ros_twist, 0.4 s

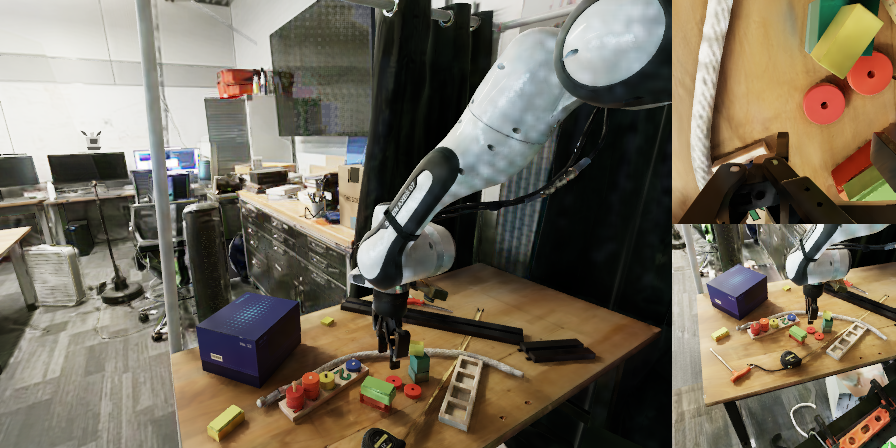R 548 -67 69, -2 3 -100, -89 45 3, 55. Camera 136 456 551, 71 -65 -26, -68 -73 -3

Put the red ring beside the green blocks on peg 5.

twist: {linear: {x: -0.003, y: -0.004, z: -0.062}, angular: {x: -0.03, y: 0.00, z: -0.07}}
gripper: {position: 0.054}
